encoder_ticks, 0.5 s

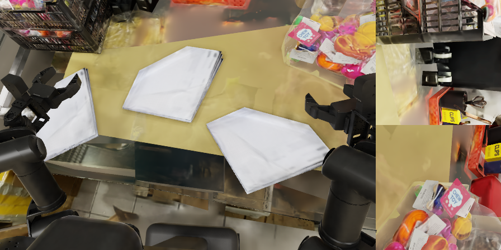R joints -13 -35 -27 -125 3 82 60, 497 -449 164, 80 23 -56, 26 -97 -2, 94. L joints -16 15 18 -125 -2 64 -40, 580 332 171, 92 -27 -28, -28 -96 0, 94. Camera 160 -196 852, 32 16 -93, 6 -99 -15
1905,1646,1743,624,2085,2984,2736,94,1861,2219,2254,621,2030,2777,1598,94

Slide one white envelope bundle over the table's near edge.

1889,1710,1754,638,1941,2998,2475,94,1861,2219,2254,621,2030,2777,1598,94
